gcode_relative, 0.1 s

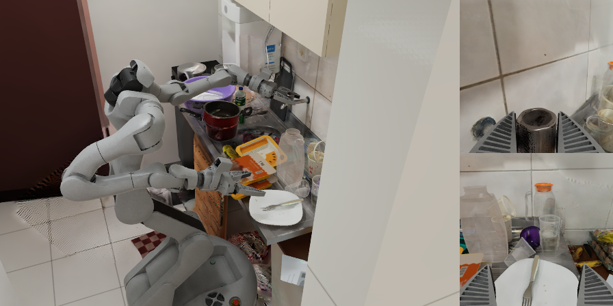R 359 -254 184, 93 1 -36, 1 -100 -1, 119. L 774 198 257, 68 -71 -21, -73 -68 -6, 55. Camera -221 -1446 1234, 30 77 -56, 93 -37 0

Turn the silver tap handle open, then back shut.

T2 G91 G1 X-1.0 Y-1.0 Z0.0 A0.0 B0.0 C1.0 S51.1
